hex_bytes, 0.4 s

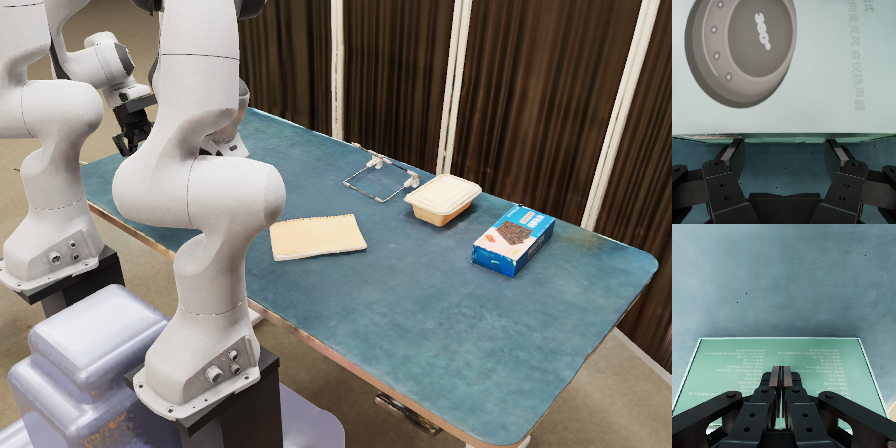R -339 734 1361, -39 87 31, -64 0 -77, 1. L -490 740 1487, 32 91 -26, -63 0 -77, 60. Camera 807, 0 53 85, 100 0 0

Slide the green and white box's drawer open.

8768017BC800800800FFD7897FD7C38008008004B4
